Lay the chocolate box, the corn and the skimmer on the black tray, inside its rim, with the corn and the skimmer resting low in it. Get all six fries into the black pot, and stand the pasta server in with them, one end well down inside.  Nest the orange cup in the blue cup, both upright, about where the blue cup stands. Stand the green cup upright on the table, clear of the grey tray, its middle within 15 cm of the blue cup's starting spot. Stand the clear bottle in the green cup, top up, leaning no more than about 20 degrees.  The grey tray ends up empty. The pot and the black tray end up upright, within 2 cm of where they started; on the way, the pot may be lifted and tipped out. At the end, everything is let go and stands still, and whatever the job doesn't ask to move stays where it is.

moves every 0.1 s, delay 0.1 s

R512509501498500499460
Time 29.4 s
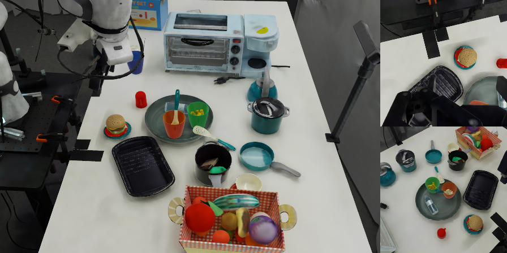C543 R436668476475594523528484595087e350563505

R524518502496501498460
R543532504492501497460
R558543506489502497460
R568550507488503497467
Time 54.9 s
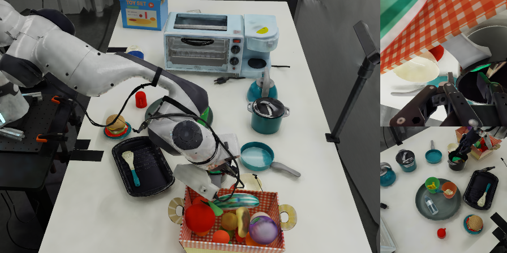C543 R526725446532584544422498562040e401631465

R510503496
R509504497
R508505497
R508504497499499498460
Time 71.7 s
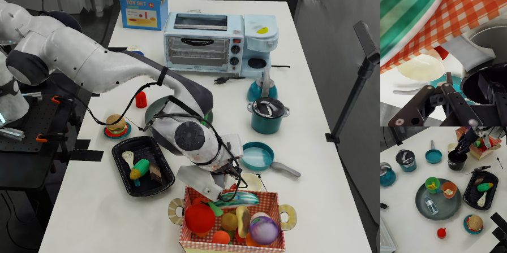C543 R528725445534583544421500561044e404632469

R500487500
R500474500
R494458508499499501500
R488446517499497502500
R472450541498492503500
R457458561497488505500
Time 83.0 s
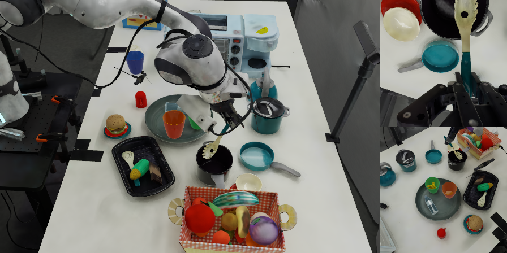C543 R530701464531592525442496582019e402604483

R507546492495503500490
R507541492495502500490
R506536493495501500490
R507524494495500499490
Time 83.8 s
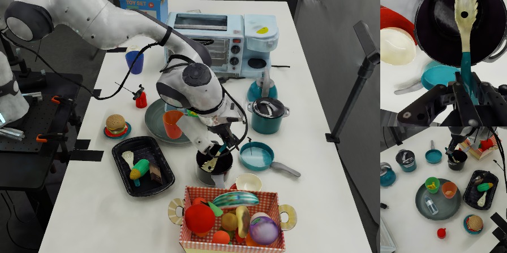C543 R529715463531592525444496583019e405611482

R508503496495500499521
R506503497496500500521
R504503498497500500513
R503502498499501500505
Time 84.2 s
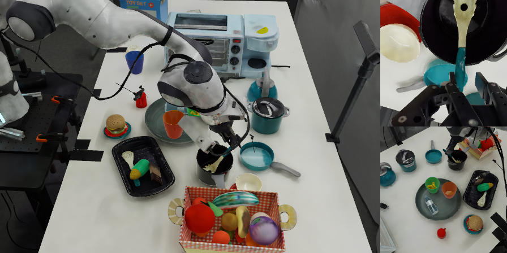C543 R531715463531593522443500582040e405611483

R501501498
R500500498
hold
hold
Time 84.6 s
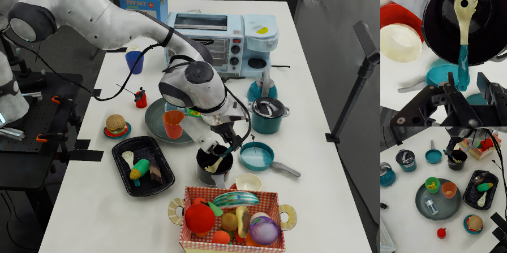C543 R531716462531593521444500583039e406612483

hold
hold
hold
hold
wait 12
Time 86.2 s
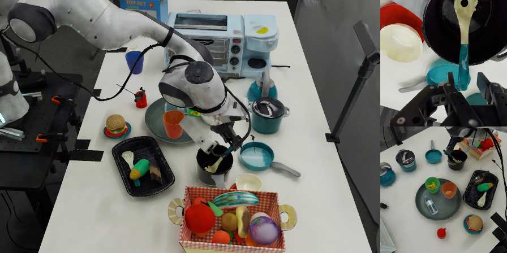C543 R531716462532593521444500583039e405611483

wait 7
R496487499
R494473497
R480463507498497504500
R465458518496494507500
R446469537494491512488
R432483551492489516488
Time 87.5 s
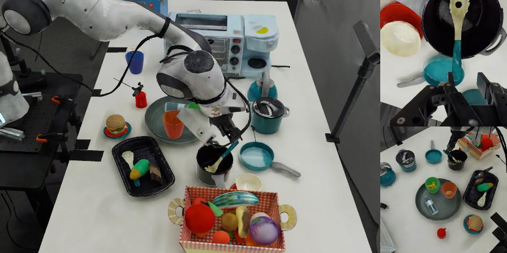C543 R524706467524595521438498579033e401602487

R424496560490488518490
R420503561489488519500
R426511553489489517500
R433516544490490515500
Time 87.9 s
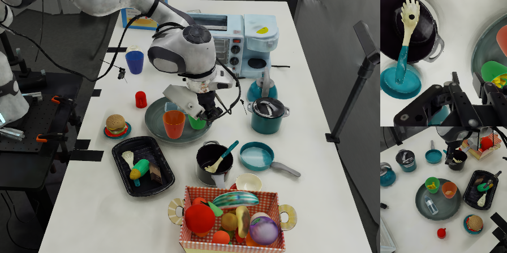C543 R506708485505599515429493570027e397592494

R448516529492493512500
R461514519493495509500
R477506507495498505500
R488499500497500502500
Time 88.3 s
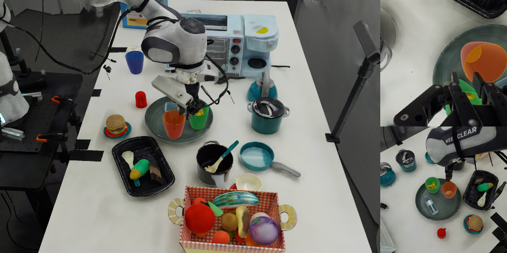C543 R492715494492599508424489564027e395588499

R495495497
R498493496
R498493497
R499493498
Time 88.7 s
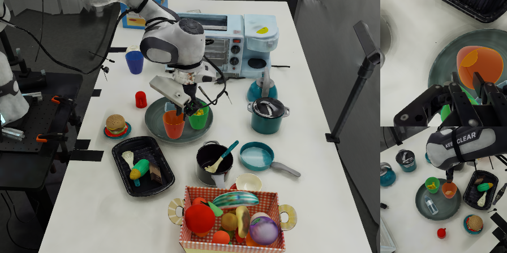C543 R491714493492599507424489565027e395587500

R499494499
R499496501
R499499501
R500500501
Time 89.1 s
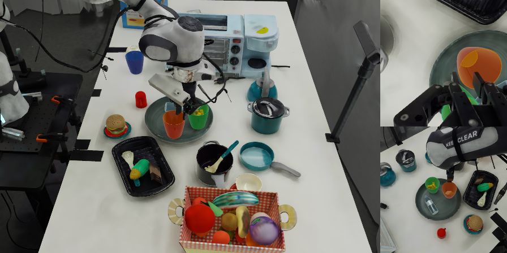C543 R491713493492600506425490565027e394586501

hold
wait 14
R501514500
R500527500
R500535499
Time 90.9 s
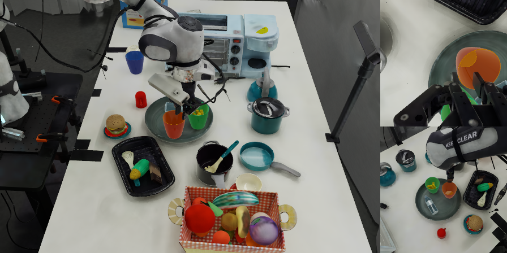C543 R490714493492599507425489566027e395587501

R502539498
R503528498
R504515497
R505505497
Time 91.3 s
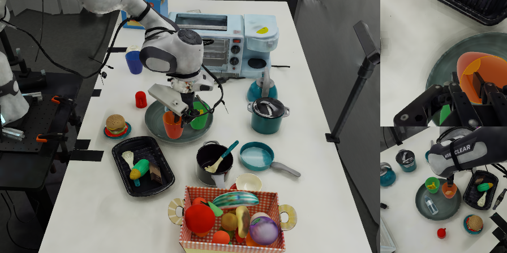C543 R489724494491599507426488566027e398591500

R506500497
R506499497499499498472
R505499497499499498472
R504500497499499498475
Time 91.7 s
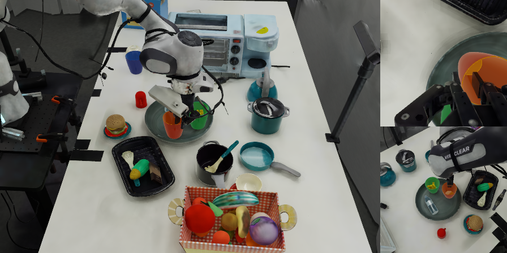C543 R490724493492599507426489566016e398591500

R502500497499499499484
R500501498499499499493
hold
hold
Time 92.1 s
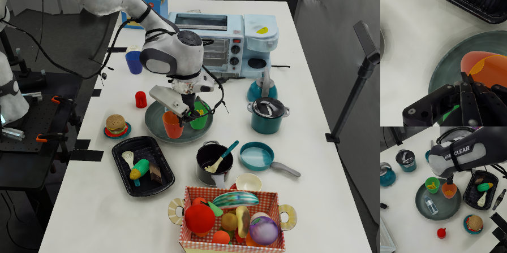C543 R491724493493600507425490566002e398591500

R498501499
R498501500
R498501500
R498501500
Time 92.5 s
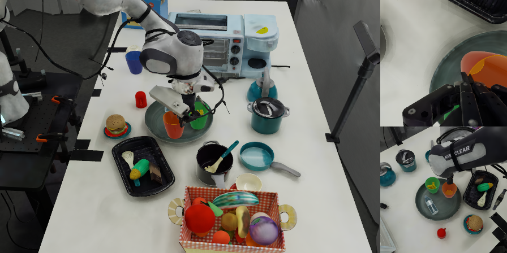C543 R491724493493600507425491565002e398591500

R498501500
R497492500
R497483500
R497472500
R497462500
R495462500
R493465501
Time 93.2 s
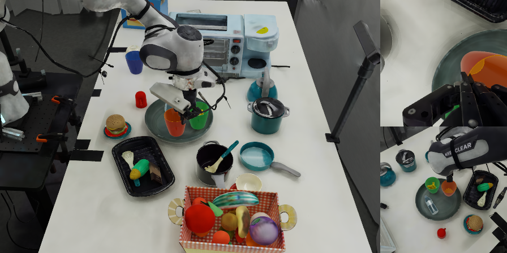C543 R493718492495600506424492565002e396589500

R492475502
R491484502
R492490502501501503497
R492493502501501503497
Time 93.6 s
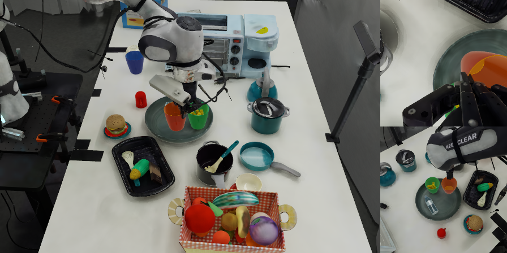C543 R492713492495600505424493565002e394586501

R493493502
R494493502
R496493502
R497493501
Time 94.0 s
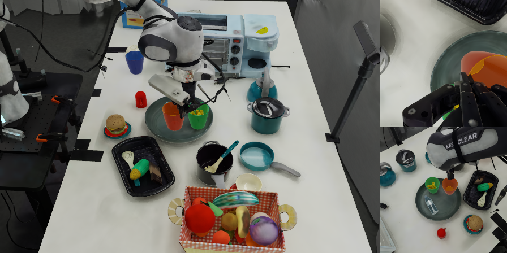C543 R491713493493600506424491565002e394586501

R499495501
R500498501
hold
R500502501
